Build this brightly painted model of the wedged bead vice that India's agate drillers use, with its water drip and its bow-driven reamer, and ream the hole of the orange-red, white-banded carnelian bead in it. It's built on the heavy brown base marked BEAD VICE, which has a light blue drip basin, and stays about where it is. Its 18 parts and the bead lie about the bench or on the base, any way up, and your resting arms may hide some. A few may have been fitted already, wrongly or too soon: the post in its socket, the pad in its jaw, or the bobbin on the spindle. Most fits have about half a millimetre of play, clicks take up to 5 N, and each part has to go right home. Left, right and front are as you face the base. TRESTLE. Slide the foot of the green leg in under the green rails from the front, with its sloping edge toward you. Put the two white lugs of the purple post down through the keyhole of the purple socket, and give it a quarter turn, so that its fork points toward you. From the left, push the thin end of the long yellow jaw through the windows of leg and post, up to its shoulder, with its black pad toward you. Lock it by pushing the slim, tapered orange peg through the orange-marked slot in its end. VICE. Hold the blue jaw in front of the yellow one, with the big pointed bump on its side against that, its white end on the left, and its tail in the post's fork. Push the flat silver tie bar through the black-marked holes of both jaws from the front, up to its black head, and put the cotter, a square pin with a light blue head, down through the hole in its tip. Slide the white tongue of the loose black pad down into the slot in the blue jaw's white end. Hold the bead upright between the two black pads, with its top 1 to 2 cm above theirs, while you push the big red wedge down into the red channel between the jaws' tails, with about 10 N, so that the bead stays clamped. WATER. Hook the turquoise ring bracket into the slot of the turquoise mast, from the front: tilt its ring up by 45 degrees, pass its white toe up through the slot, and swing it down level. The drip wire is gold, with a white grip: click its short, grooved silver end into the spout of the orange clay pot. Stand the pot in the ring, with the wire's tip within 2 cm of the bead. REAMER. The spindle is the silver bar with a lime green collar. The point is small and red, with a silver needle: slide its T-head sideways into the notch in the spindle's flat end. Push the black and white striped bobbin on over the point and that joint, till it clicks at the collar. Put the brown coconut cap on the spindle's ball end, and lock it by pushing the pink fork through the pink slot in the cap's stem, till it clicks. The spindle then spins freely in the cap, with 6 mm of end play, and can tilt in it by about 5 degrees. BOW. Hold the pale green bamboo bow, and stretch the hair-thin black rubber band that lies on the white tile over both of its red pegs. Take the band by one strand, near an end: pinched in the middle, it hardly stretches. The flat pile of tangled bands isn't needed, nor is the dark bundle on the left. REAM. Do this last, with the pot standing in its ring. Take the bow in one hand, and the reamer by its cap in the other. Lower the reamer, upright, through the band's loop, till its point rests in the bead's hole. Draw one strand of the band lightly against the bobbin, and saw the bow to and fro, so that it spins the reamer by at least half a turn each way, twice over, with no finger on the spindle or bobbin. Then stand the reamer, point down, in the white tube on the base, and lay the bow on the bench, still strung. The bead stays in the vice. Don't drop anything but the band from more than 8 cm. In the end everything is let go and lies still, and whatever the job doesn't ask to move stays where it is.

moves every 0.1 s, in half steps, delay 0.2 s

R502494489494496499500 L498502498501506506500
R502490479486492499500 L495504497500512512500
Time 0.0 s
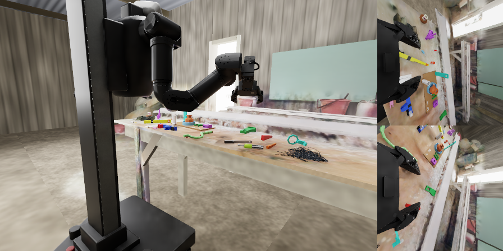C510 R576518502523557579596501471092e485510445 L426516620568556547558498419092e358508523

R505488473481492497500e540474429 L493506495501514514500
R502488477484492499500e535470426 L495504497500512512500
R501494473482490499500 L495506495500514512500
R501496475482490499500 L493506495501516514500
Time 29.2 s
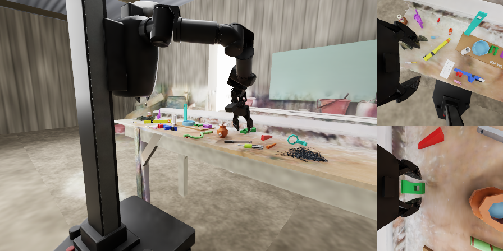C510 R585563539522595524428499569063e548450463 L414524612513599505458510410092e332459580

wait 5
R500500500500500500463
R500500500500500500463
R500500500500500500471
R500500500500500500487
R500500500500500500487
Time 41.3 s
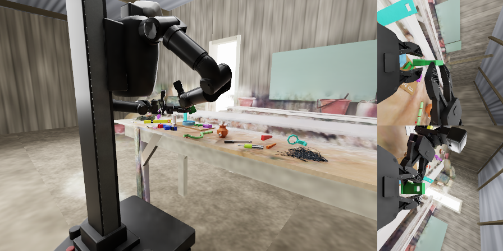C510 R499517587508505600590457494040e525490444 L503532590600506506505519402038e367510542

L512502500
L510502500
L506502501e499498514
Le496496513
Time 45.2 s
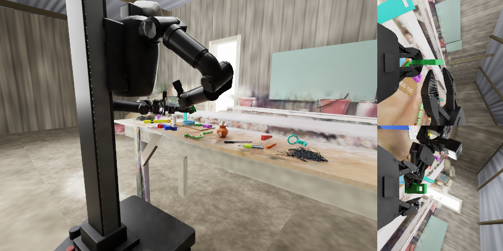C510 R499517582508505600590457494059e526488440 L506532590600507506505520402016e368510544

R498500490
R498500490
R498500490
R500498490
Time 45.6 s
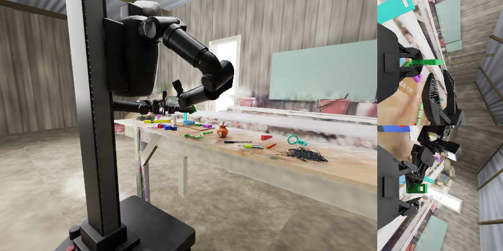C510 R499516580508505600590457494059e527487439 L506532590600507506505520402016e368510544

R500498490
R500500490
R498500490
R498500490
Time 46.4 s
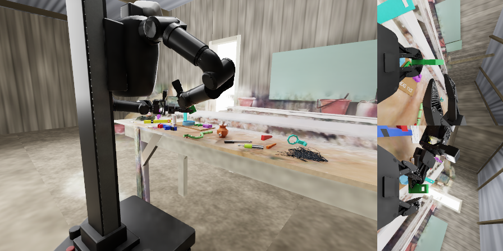C510 R498516576508505600590457494059e527485436 L506532590600507506505520402016e368510544

hold
hold
R508504500498500498500e502496500
R525516505489502498500e506492501
R551528513481504495500e513486504
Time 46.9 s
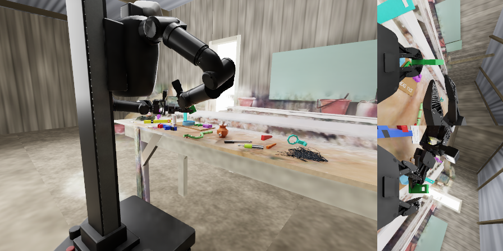C510 R498516576508505600590457495059e527485436 L506532590600507506505520402016e368510544

R572532515475504495500e519480505
R589540510467504496500e523472504
R598540500461504499500e527468503
R595534488458502504500e527464503
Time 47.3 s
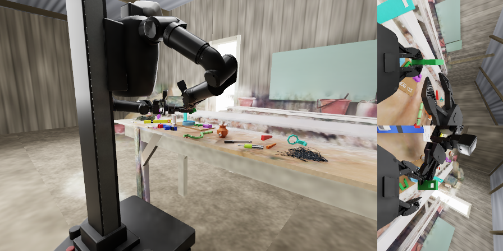C510 R509525577510522597589455501059e530482437 L506532590600507506505520402016e368510544

R587526474457502508500e527462503
R574514460457502512500e527460503
R554502449458500516500e525460501
R536490442463498517500e522460500
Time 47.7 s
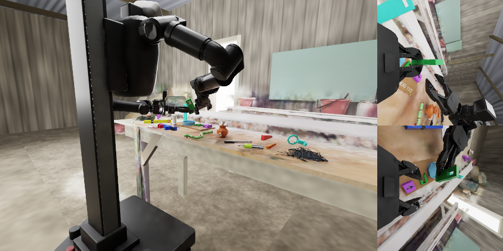C510 R526536572509554584592463514059e535475437 L506532590600507506505520402016e368510544

R519478439467498518500e518462497
R507474440471498520500e516466497
R499470449479496516500e511472496
R499476460484496511500e507478497
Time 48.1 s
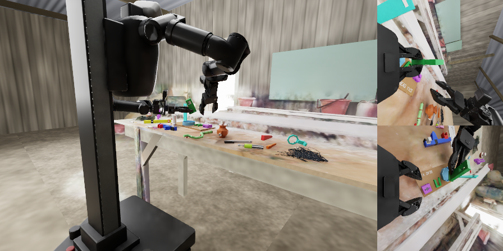C510 R530536558498577564596483524059e539467437 L506532590600507506505520402016e368510544

R498482476491498508500e506486499
R500488492e502494500
R502494500
hold
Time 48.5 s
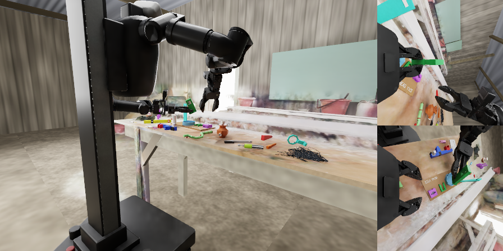C510 R530533550490582556596493527059e541463436 L506532590600507506505520402016e368510544

hold
hold
L501510494495488505490
L500520488488476510490
L501522475484474513490
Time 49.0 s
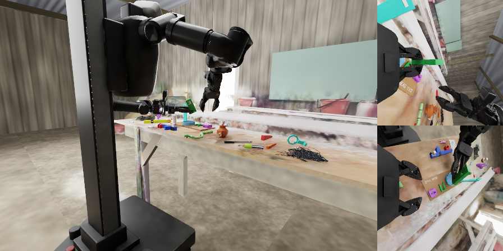C510 R530532550490582556596494527059e541463436 L506533590599508508506519402016e368510543

L503520475484472513490
L503518475484472511490e502502465
L503518473484474511490e505502475
L503520473486476513490
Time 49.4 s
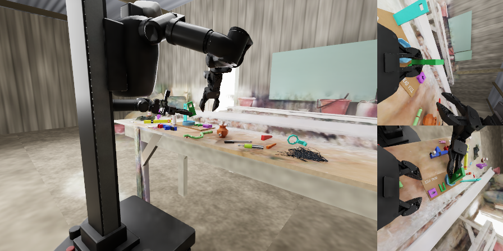C510 R530532550490582556596494527059e541463436 L506538588594520527525511404016e367511533

L505520473484474513490
L505520475484472513490
L505518475484472511490e531504482
L505518475484472511490e533504492
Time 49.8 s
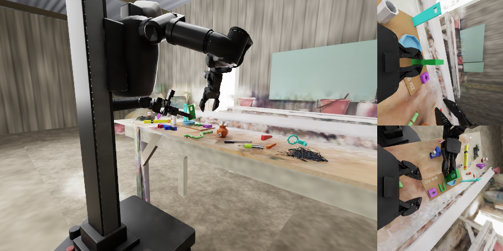C510 R530532550490582556596494527059e541463436 L505544584584533543544505410016e371512526

L508518476486476513490
L513518481489484508490
L510520490494492503490
L504522499496494503490e504504530
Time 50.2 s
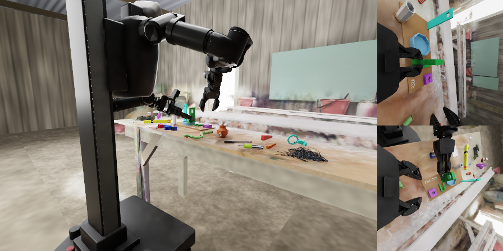C510 R530532550490582556596494527059e541463436 L505548580571545554560501420016e378512521

L504516499e499504541
L505510503501498504490
L504512499
L506510497e501502528
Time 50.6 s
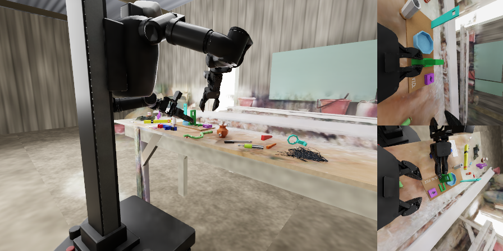C510 R530532550490582556596494527059e541463436 L506553580568548556564500423016e380513524

L504510497498498500490e499502539
L502510502
L504504499
hold
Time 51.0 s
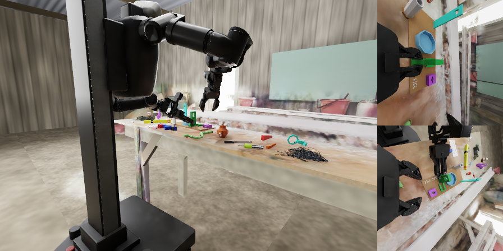C510 R530532550490582556596494527059e541463436 L507555580566549557565499424016e381513528

hold
hold
L504502499500498502490
L504506501
L504504499e504500520
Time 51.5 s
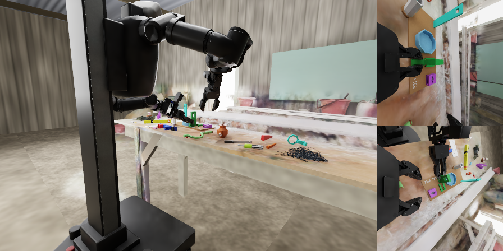C510 R530532550490582556596494527059e541463436 L507556580566549557565500424016e381513529

Le500500520
hold
hold
hold
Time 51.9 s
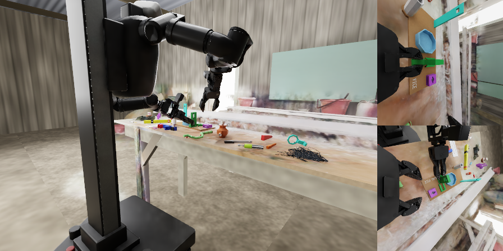C510 R530532550490582556596494527059e541463436 L507556580565550557566500425016e381513531

hold
L500500500498500500490
hold
L505500503e502498532
L507500507e504498542
L508500509
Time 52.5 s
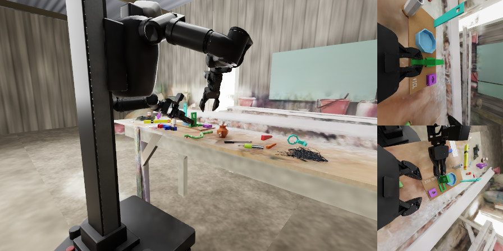C510 R530532550490582556596494527059e541463436 L507556580565550557566499425016e382513531

L509500506
L509500506
L509500506e506496531
L509500506e505496538
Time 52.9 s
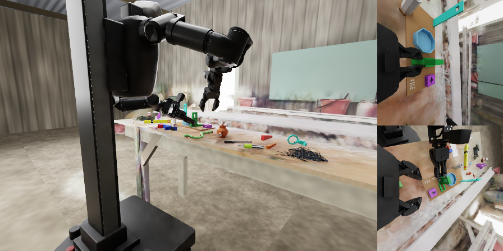C510 R530532550490582556596494527059e541463436 L509556581565550557566500425016e383512537

L508500509
L505500505
hold
hold
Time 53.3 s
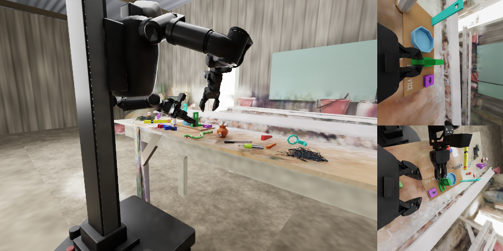C510 R530532550490582556596494527059e541463436 L511556583565550557566500425016e384512541

hold
L507500507
L512500512
L517500515
L517500515e516494532
